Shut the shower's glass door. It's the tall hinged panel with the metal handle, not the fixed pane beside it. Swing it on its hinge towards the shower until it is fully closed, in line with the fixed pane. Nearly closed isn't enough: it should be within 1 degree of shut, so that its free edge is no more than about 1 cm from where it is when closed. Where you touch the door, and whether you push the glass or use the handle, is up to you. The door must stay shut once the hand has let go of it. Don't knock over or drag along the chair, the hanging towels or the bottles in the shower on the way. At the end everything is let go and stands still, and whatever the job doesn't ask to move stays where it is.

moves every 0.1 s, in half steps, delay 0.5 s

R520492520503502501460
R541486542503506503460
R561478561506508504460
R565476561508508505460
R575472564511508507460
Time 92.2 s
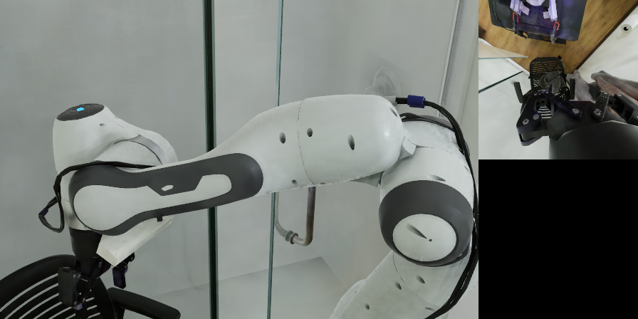C529 R438671440498600495448495415088e553592408

R581470564513508506460
R588468570513508506462
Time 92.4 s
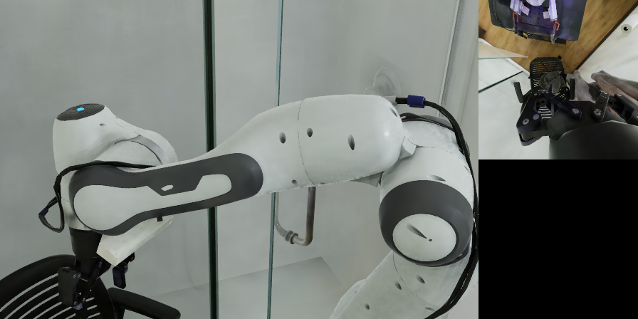C529 R438671441498600495448495415080e554592408

R577472559510506505477
R580472560511508507492
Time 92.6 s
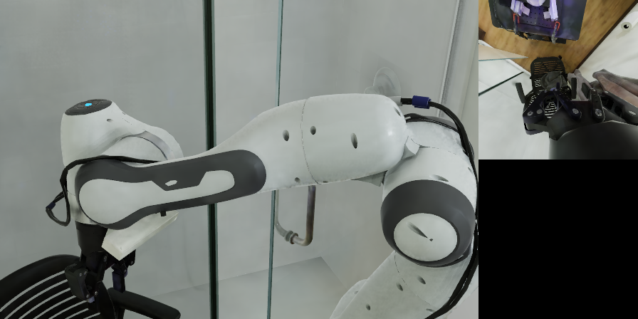C529 R440670445497600495446494416052e555592408

R580472562513510506500
R585470569515512507500
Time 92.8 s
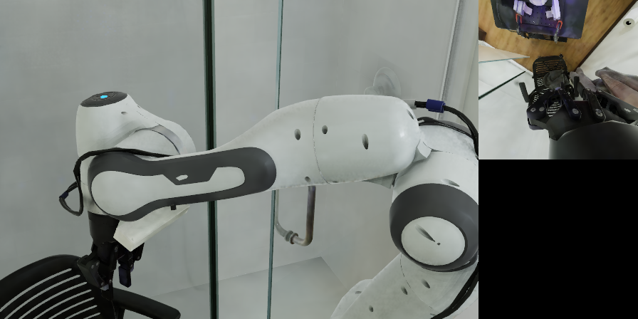C529 R444669449495600497444494418031e558593406

R575474558513510506500
R576474557513510506500
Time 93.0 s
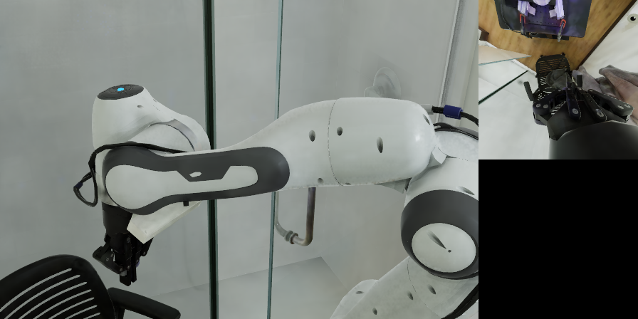C529 R448667453493600499442495419005e562594404

R578474561514512508500
R582472568515514507500
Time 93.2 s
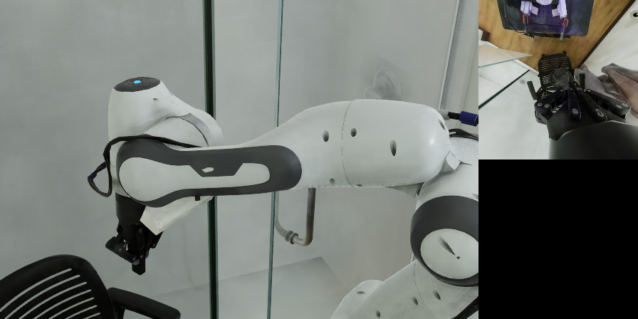C529 R452665457492600501440495420001e565596402

R586470573516514509500
R586468573519514510500
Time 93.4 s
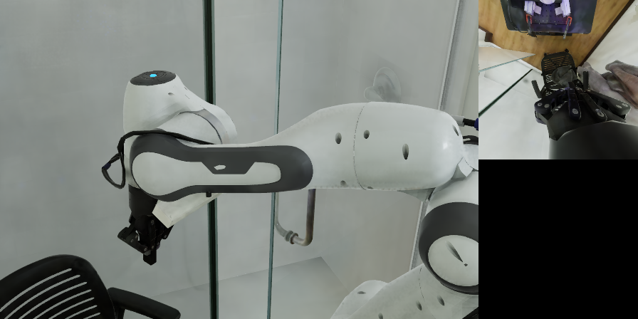C529 R457663462490599504437496422001e568597400

R586468573519516512500
R586468571519516512500
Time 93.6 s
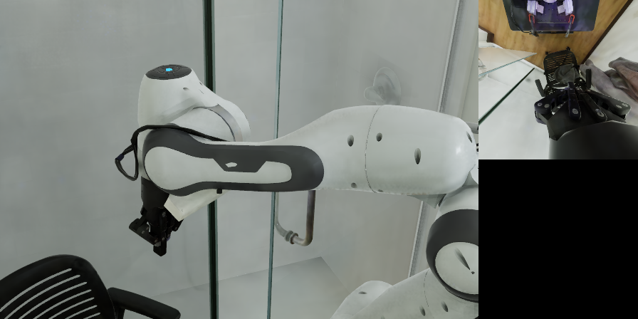C529 R461662466489599506435497424000e570599398

R586470571519516512500
R585470569519516512500
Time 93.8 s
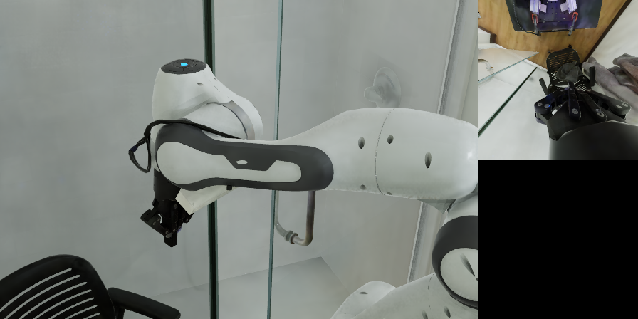C529 R466660471487599509432498427000e572600396

R583472570519518512500
R583472570519518512500
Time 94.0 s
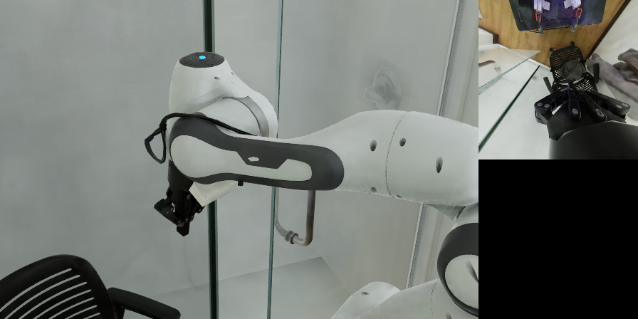C529 R471657476485598512429498430000e574602393

R583472570519518510500
R585472569519518510500
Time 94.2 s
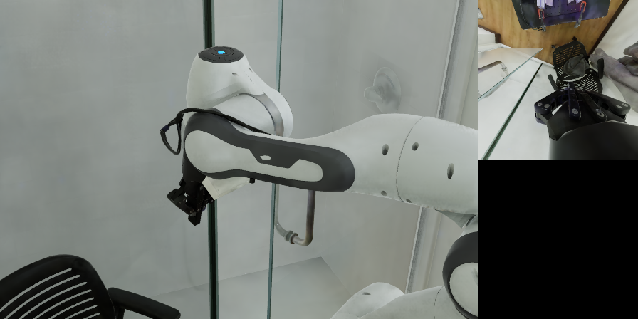C529 R476655481483597517426499433000e576604390

R585474569519518510500
R585474569521518509500
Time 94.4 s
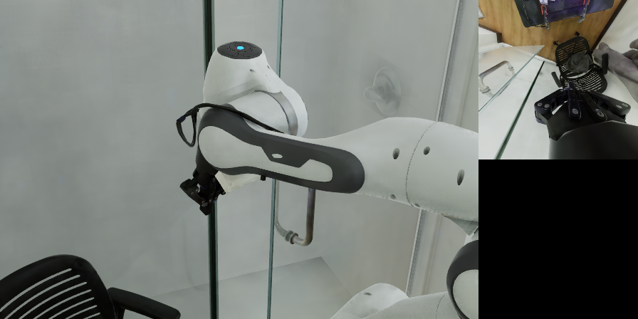C529 R481653486481596521423498436001e577606388

R585474569521516509500
R584476567521516509500
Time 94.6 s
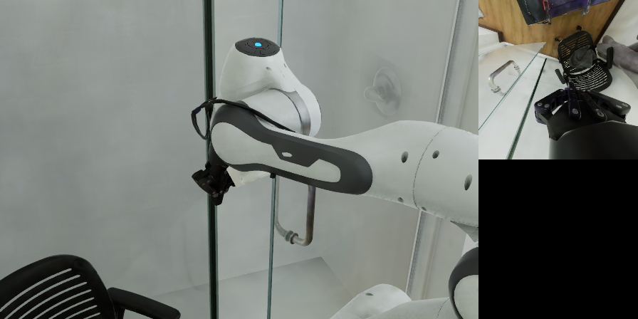C529 R486651492479594525420498440000e578607385

R584476565518516508500
R586478564518518508500
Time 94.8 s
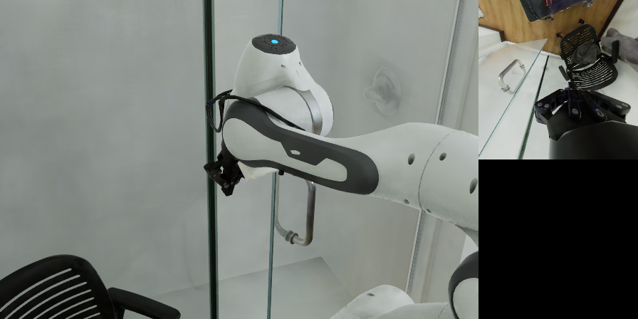C529 R491649497478593529417498444000e578608384

R586478564518518508500
R584480565518518508500
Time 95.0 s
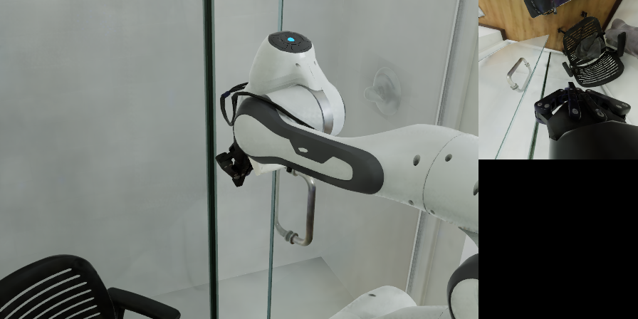C529 R496647503477591534414497448000e578609382

R584484565517516506500
R582486568515516507500
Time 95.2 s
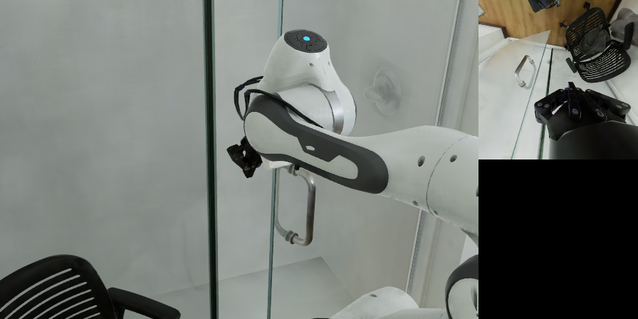C529 R502645508475589539412496452001e578610381

R583488570515516505500
R583494574514516503500
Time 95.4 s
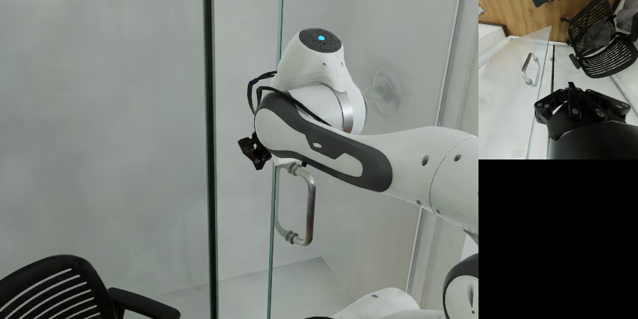C529 R507644513475587543410495456001e577610380

R581498577514516503500
R580500579511516502500
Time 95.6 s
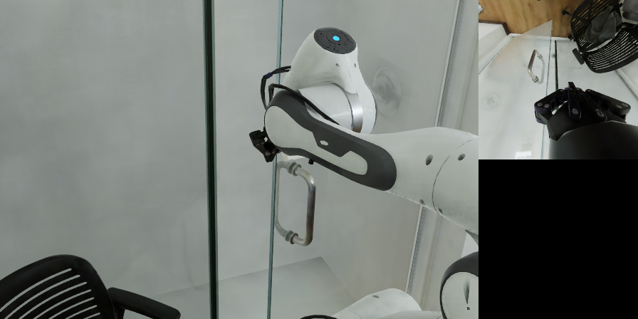C529 R512642518474584547408494461001e577610379

R567500565509512501500
R562498571508512499500
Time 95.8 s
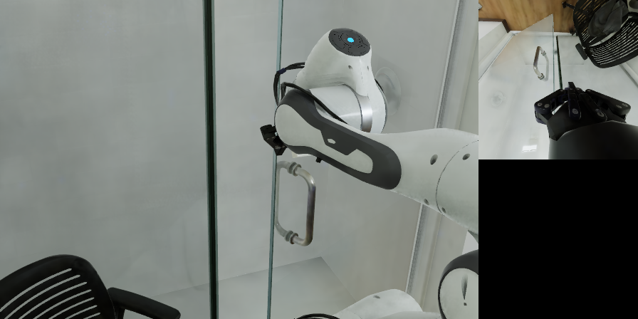C529 R518641523474582551407492464001e576610379

R561494578510512498500
R565492589510512498500
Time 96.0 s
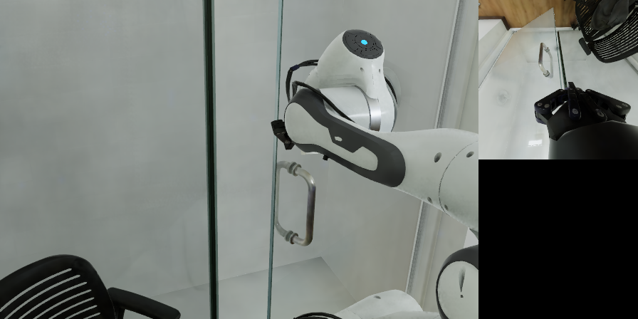C529 R523640527473579555406491468001e576610379

R556494577508510497500
R540494585506510498500
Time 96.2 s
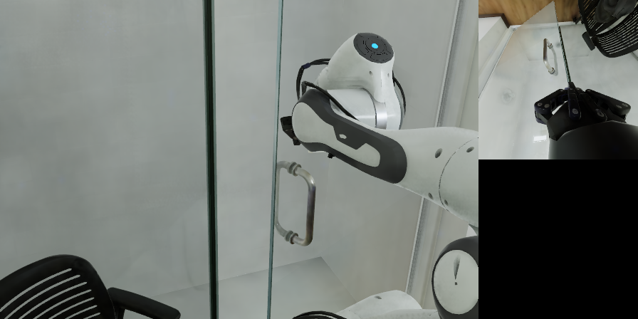C529 R528641532473577558405489471001e575609381

R521492592506508500500
R508490604507508502500
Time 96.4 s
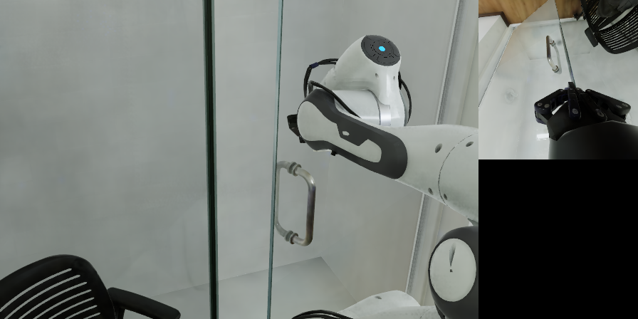C529 R531641537474576560404488473001e575607383

R500492587504506500500
R489494574
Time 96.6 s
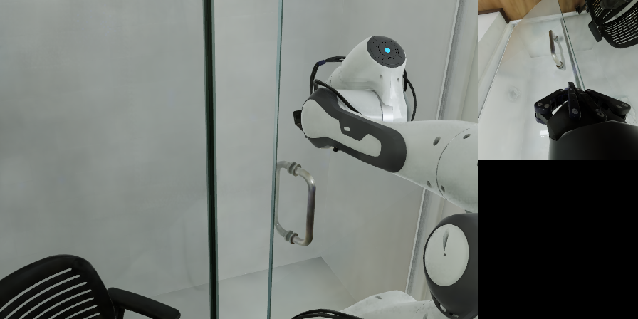C529 R535641542475574563404487476001e574605385

R478492561
R469488554501504504500
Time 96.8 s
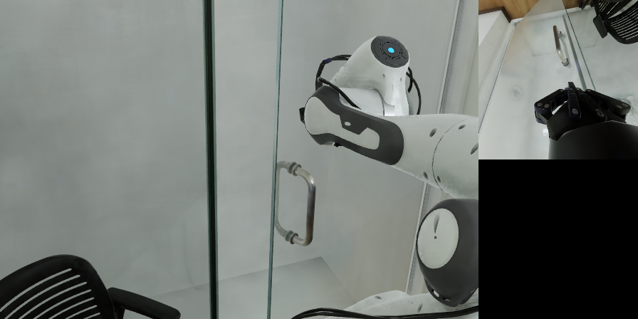C529 R539641547476573564403488478001e573603389

R464488552501508504500
R453488562500514504500
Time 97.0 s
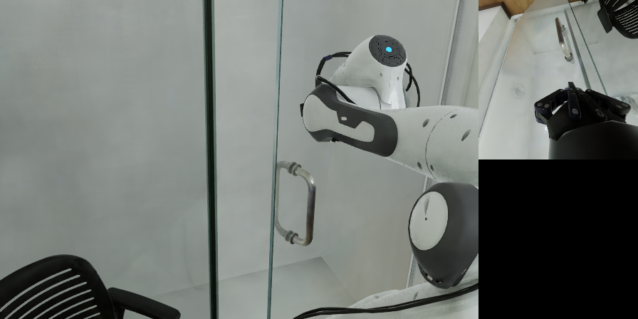C529 R539641553478571566403488480001e571601394

R442490575500518504500
R427488586501518504500
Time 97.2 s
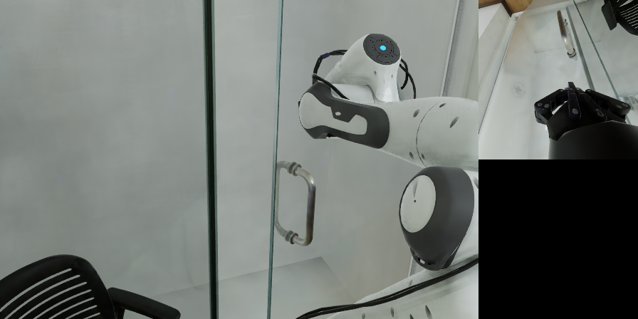C529 R539642558479571567402489481001e570598399

R418488601503520501500
R415488610504520500500
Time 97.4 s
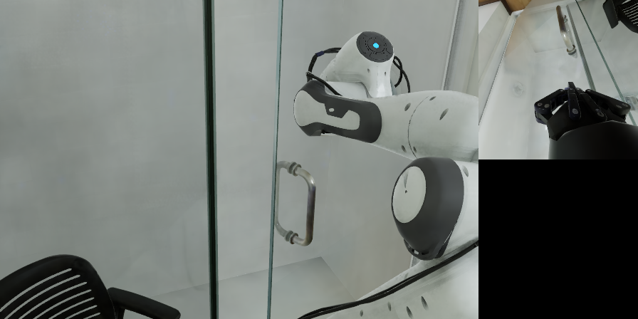C529 R537642561479571567402490481000e568597402

R417488610504520499500
R423488609504520499500
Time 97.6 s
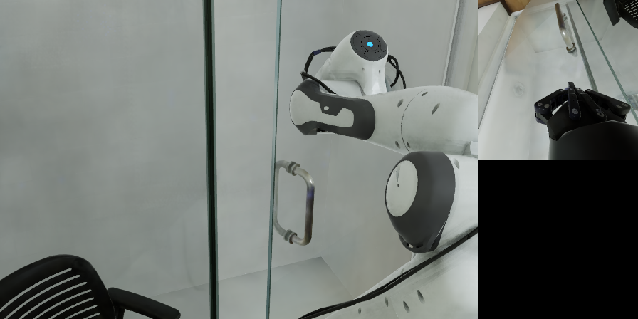C529 R536642563481571567402489484000e566596404

R431488608502522499500
R445488605502522499500
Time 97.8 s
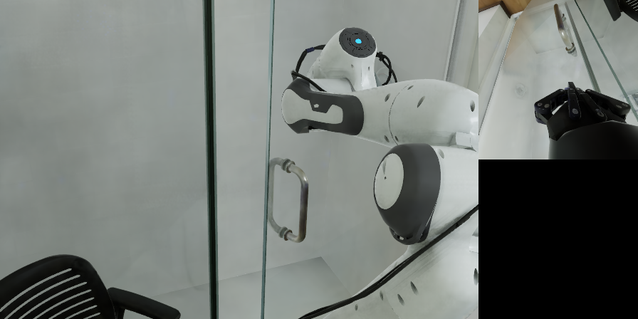C529 R532642567483572567401488488000e563594408

R456488606501522497500
R465490607501524497500
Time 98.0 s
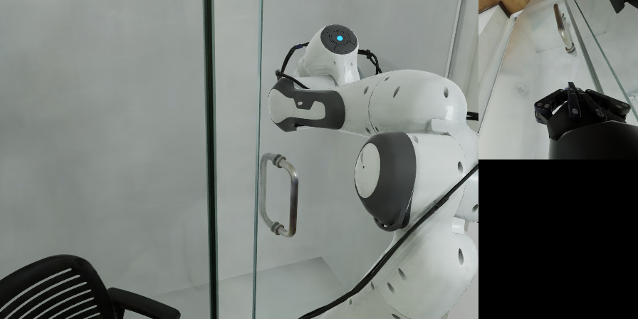C529 R527642573486572568401487492000e558592414

R470490603500524496500
R473490600500522496500
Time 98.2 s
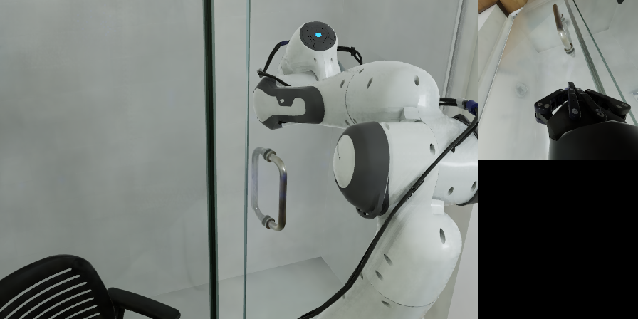C529 R520642580488571569401487496000e552591421

R478490591500520496500
R483488581500518496500
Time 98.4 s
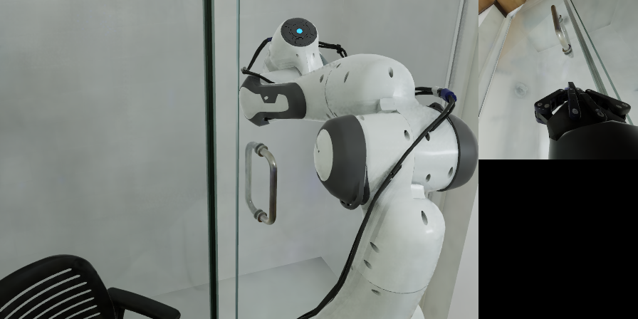C529 R515642586490571570401486501000e547591428

R489488568500516496500
R494488558500514496500
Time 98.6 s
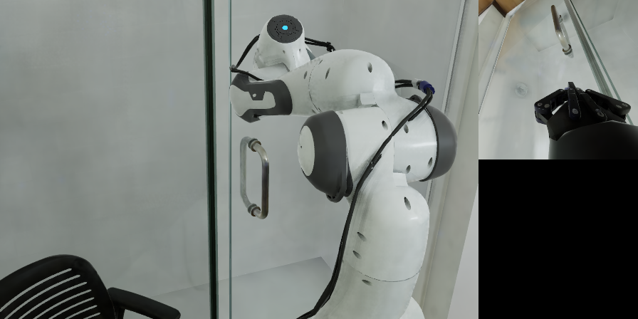C529 R511642593493571570401486505000e542592434

R497488544500512496500
R500488536501510497500
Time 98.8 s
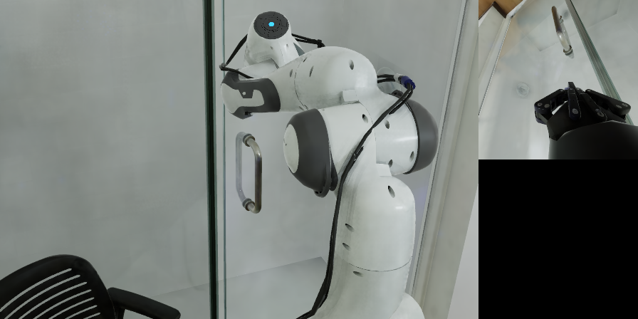C529 R508642599497571570401486510000e538593440

R501488532501510497500
R505488526501508497500
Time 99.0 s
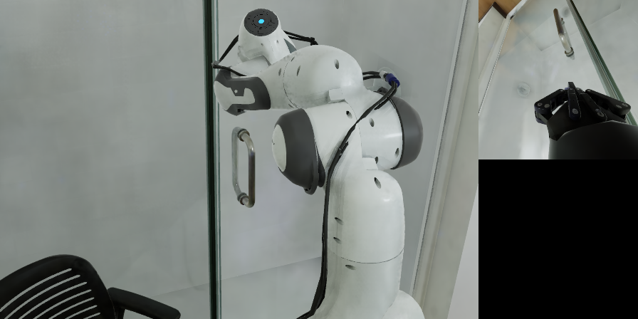C529 R506642604499571570402486513000e534595444

R505488526501508497500
R505490526500508496500
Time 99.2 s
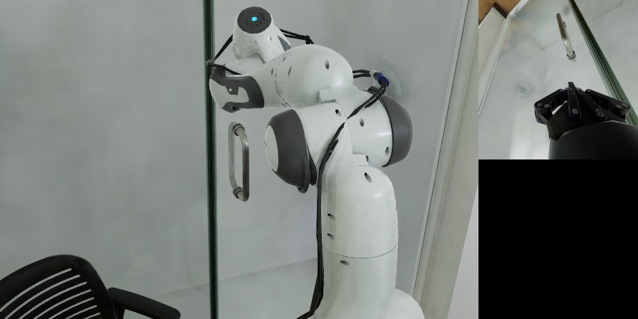C529 R505642607501571570402486515000e532596448

R506490521500506496500
R505492524501506497500
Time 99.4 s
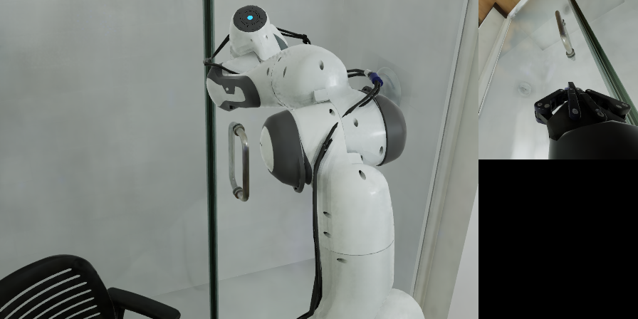C529 R504642609502571570402486517000e531597450

R505492524501508497500
R506492521501508497500
